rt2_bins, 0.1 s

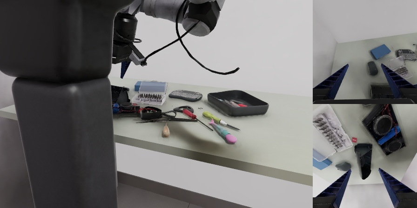R 298 88 103, 12 23 -96, -98 19 -7, 85. L 436 215 201, 80 -13 -59, -16 -99 0, 103. Camera -441 -407 300, 87 38 -32, 40 -92 0

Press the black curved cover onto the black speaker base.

0 128 128 128 128 128 128 47 128 128 128 128 128 128 0
